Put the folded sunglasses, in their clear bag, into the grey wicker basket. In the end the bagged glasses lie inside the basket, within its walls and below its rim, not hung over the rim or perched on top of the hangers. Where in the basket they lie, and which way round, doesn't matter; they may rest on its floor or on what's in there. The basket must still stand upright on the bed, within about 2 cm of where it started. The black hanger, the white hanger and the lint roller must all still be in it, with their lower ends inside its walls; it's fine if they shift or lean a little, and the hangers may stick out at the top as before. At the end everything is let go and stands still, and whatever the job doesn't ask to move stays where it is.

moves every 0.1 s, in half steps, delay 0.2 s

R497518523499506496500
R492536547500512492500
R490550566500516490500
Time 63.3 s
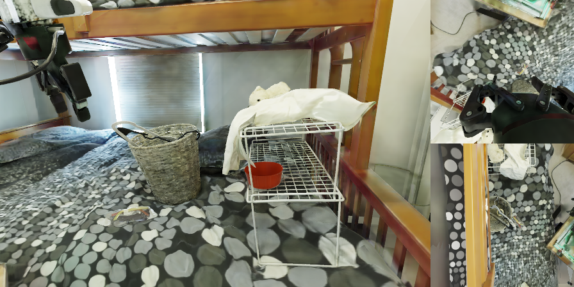C517 R426526375507597522421491561087e336471276

R487560577501518487500
R487564581501520487500
R489562578503520487500
R489562578504522489500
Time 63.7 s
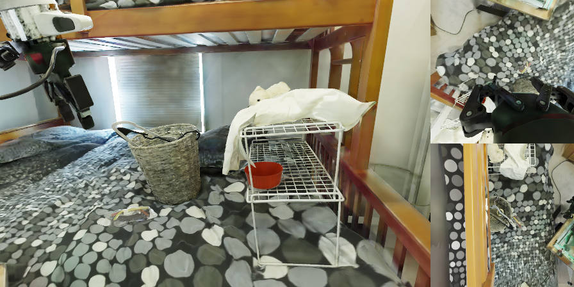C517 R425533383513597521425496566087e336469279

R489562578506522488500
R489562576506520488500
R488564574506520488500
R490566574506520488500
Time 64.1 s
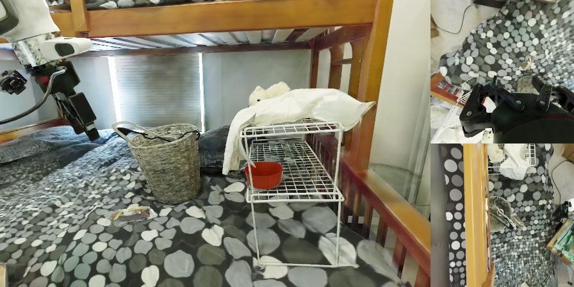C517 R423542394522596520431501573087e337465285

R494564571506520490500
R495566569508520490500
R495568571510520490500
R495568569510520490500
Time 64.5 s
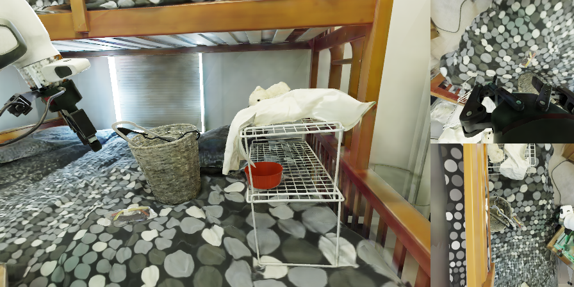C517 R420552405529594520437503578087e339461294

R495572567510520490500
R492572565512518489500
R494568565512516489500
R490570566514516491500
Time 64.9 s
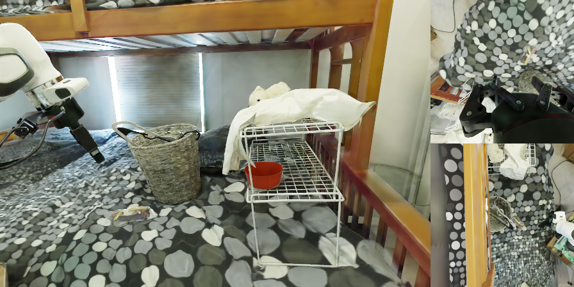C517 R417562414536591521445503583087e341458306

R488570566514516491500
R486568567517514492500
R484570565519512494500
R482570564521512493500
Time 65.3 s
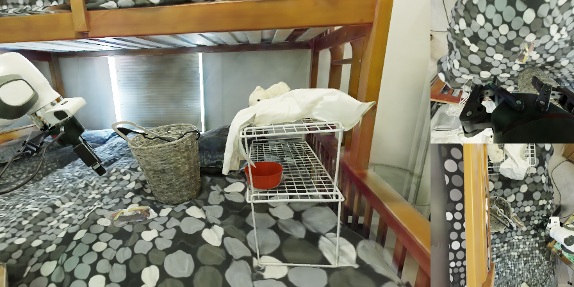C517 R414573422543587523451500587087e340457320

R480570558521512493500
R478572556523510493500
R481572553525510492500
R488568548523508491500
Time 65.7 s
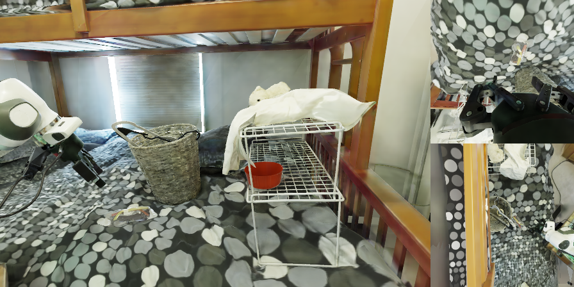C517 R410585430545584530456492589087e338461334

R500550535519508492500
R505542530517508492500
R505536530517506492500
R503534530515504495500
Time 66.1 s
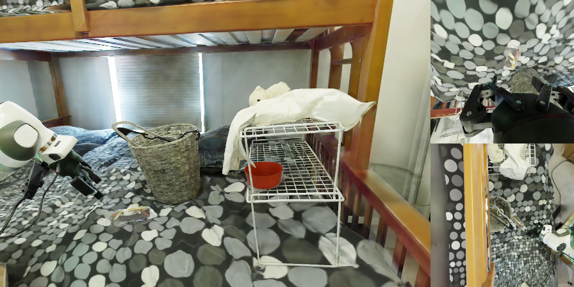C517 R405595435547580536459484590087e333469346

R505532530513504495500
R508526527513504495500
R508522525511504495500
R507520523511504495500
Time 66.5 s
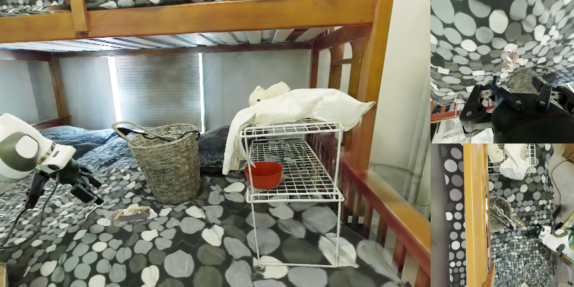C517 R404600437548578540459480589087e330474351

R505518523511504495500
R505518521511502495500
R505518521509502496500
R508514519507502496500
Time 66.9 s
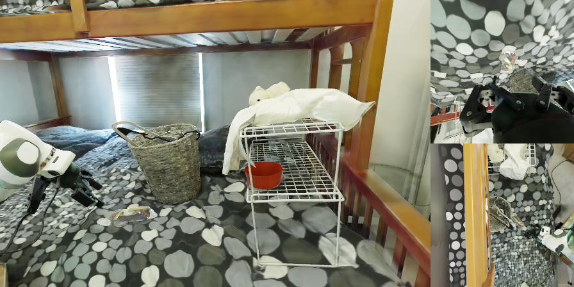C517 R404602439549577542460477589087e327478354

R510508516507502496500
R510504516505502497500
R509502514506502499500
R507502513
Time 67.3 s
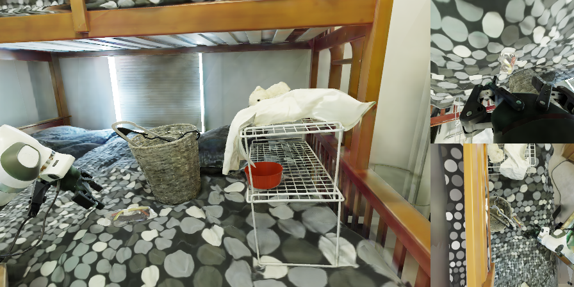C517 R403604440550576543460476589087e326480355

R507502513
R507502511
R504502507
R503502505
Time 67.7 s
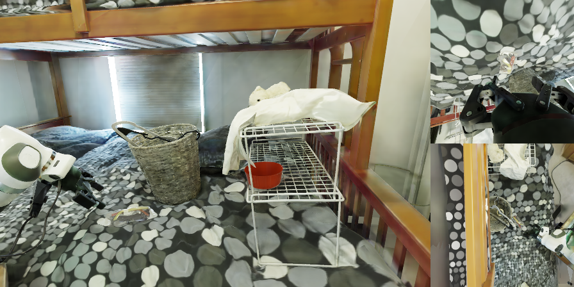C517 R404604440550575543461475589087e326481356

hold
hold
hold
hold
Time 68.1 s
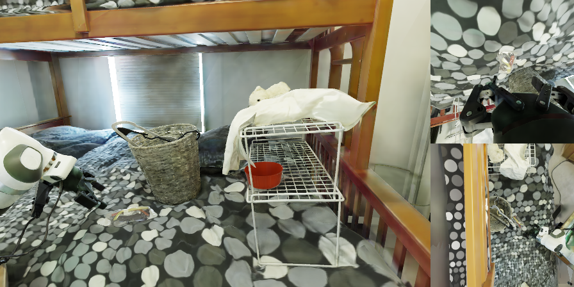C517 R405605441551574544461474588087e325483358

hold
R505526505503500493500
R513554511505502487500
R518572516508502482500
R525578519508502480500
R527572521508502480500
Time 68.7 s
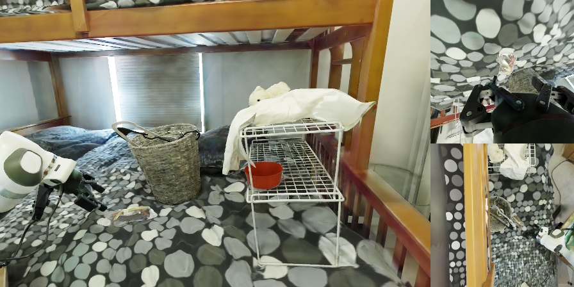C517 R404608442552573545461474588087e323487359

R526560523506500482500
R520548524505500487500
R513528522504500491500
R508520519505500495500
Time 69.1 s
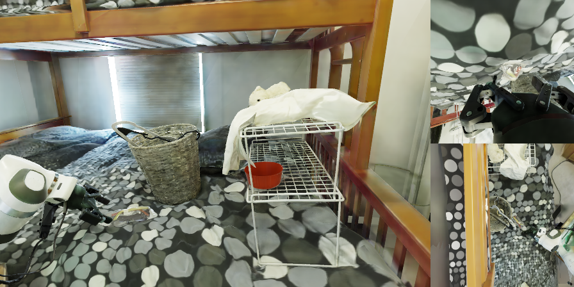C517 R407619443558568545461475588087e316503363

R506514517
R505514515
R505512513
R505512513
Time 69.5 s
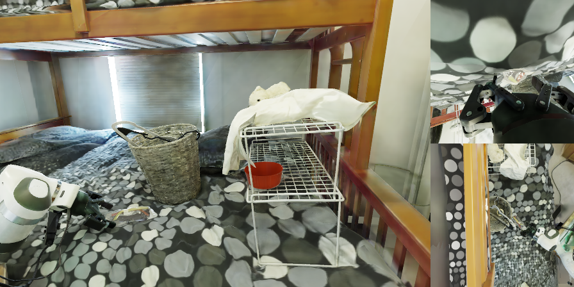C517 R409624444560566546460475588087e314511365

R501516512
R498520511
R495520507
R493518506
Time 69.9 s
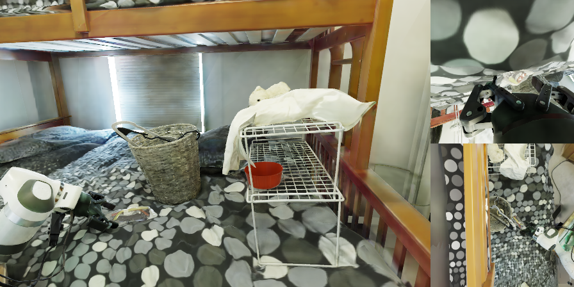C517 R410624445561565547460474588088e314514366

R491518504
R490518502
R490518502
R490518502
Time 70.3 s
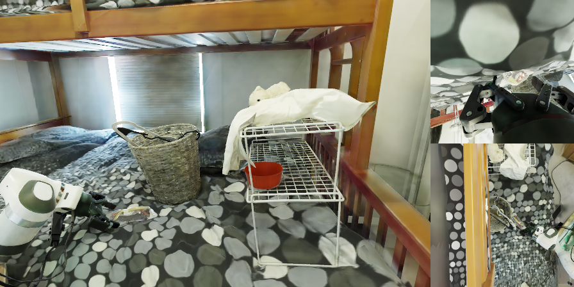C517 R411624446561564547460474588088e314515366

R490518502
R490518502
R490518502
R490518502
R490518502
R490518502
R490518502
R490518502496498501460
R490518502496498501460
R490518502496498501460
R488518503498498500460
R492512500498500500460
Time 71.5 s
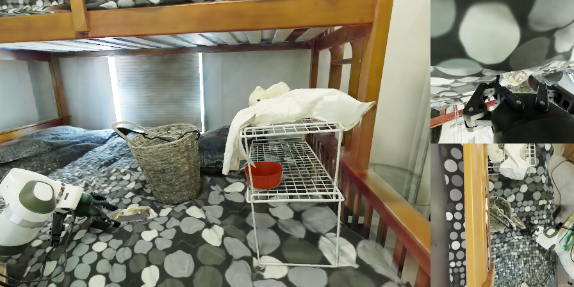C517 R411625446561564547460474588065e314515367

R496506499498500500460
R498502498498502500460
R498502498498502500460
R498502498498502500460
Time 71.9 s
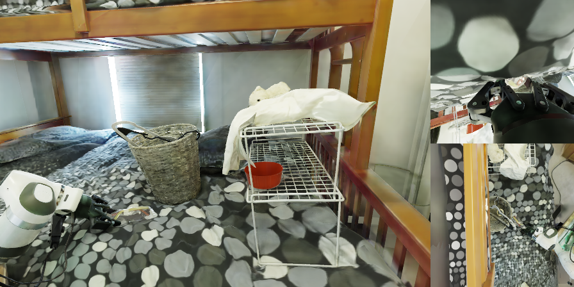C517 R410626446560564547459474587051e314516367

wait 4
R495470495
R492440494
R496394491497506505490
R498354484497510507490
R506328474494516512490
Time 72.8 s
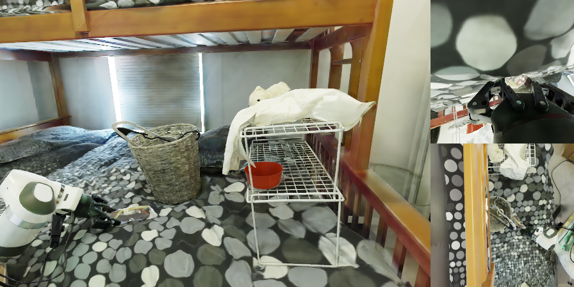C517 R410625447560564548459473587051e314514366

R508326463491520516490
R512334452491522523490
R515344447490522527490
R520356444490522529490
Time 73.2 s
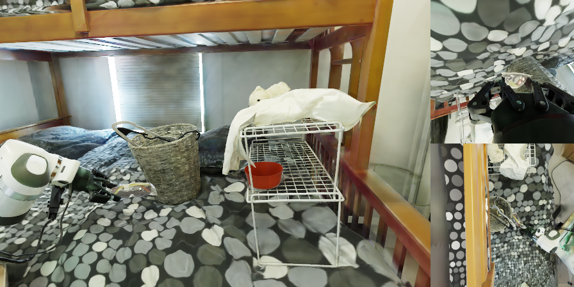C517 R412601450563562546466469589051e315498358

R523366446493522530490
R526374453493522532490
R530380460495520532490
R534386480497518531490
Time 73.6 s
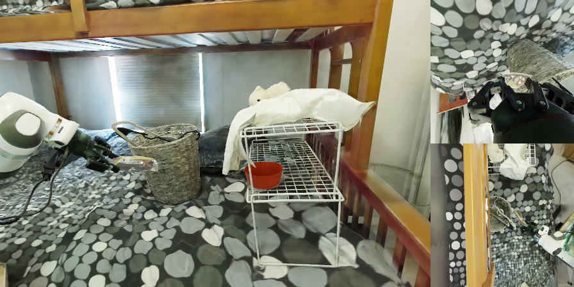C517 R417575448562567540480465591051e320479344

R538388497497518531490
R545400525497516531490
R548406549499514533490
R542430560499512531490
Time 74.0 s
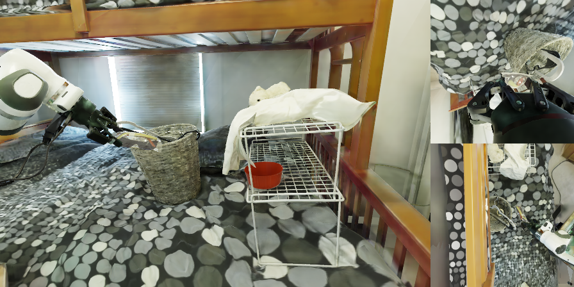C517 R423553449559573536494460591051e326469335

R541450564498510529490
R538466561496508528490
R529484545495504522490
R521492538496504519490
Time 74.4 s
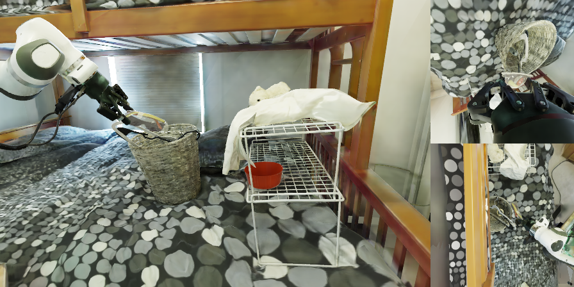C517 R428539459553577535504456590051e334465339

R515496531496504519490
R512500528496504517490
R513500522496504517490
R514502515495504515490
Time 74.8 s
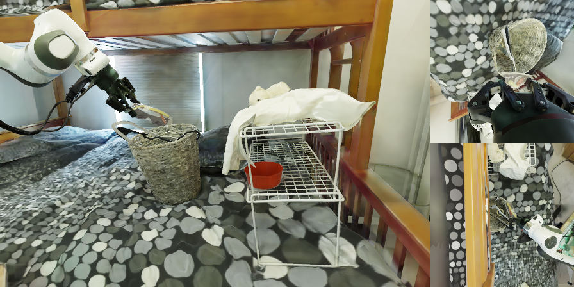C517 R430536468548580536508455589051e340463344

R512502509495504513490
R512504506495504513490
R511504502495506513490
R511504502495506513490
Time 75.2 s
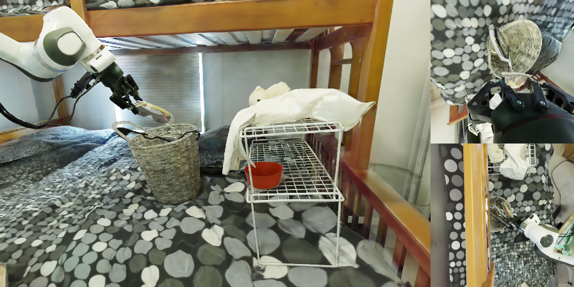C517 R431534473546581537511454588051e344463348

R511502502496504511490
R509504496496504511490
R510506490496504509490
R509508484494504510490
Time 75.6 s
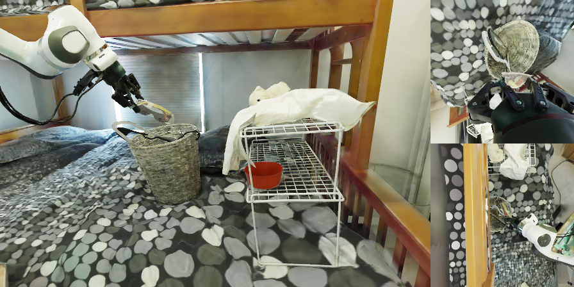C517 R432534476544582537512454588051e346463350

R508508482494502510490
R508508482494502510490
R508508482494502510490
R507506484495502507490
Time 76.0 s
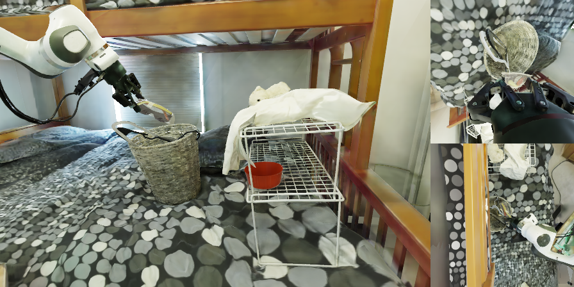C517 R432534476544582536513454588051e347463350

R506502488
R503500493
R501500496
hold
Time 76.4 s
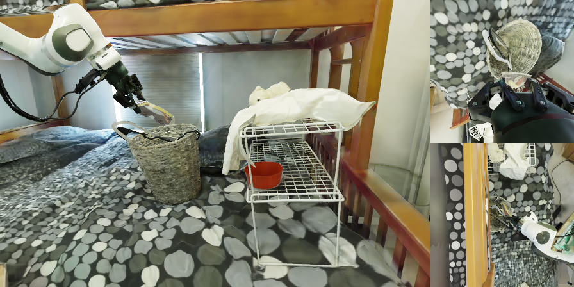C517 R432535475541584534516456588051e349462350

hold
hold
R496500530503502503490
R493502559508504510490
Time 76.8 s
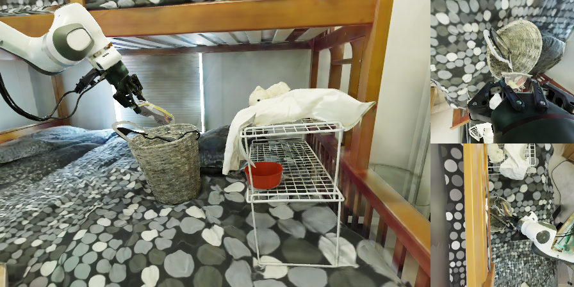C517 R433535474541585534516457589051e350462350

R491504586512506516490
R490510601515510523490
R491514605516510527490
R491518607514512527490
